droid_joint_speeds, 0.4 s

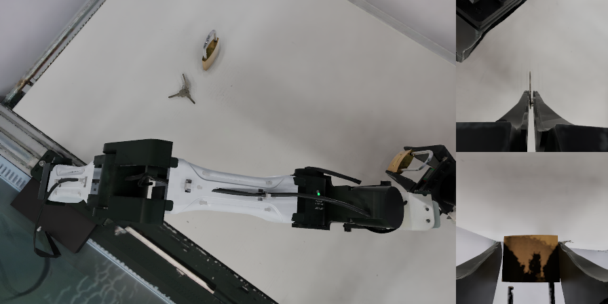R joints -7 122 92 -57 -28 88, 427 -245 84, 12 45 -88, -99 7 -10, 56. L joints -61 133 106 -11 -2 -2, 311 -229 94, 43 -67 -60, -84 -55 1, 1. Camera 142 3 749, 15 10 -98, 57 -82 1

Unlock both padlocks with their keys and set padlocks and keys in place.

[-0.01, 0.11, -0.09, 0.17, 0.03, 0.03, 0.82, 0.01, 0.20, 0.14, 0.05, 0.00, 0.00, 1.00]
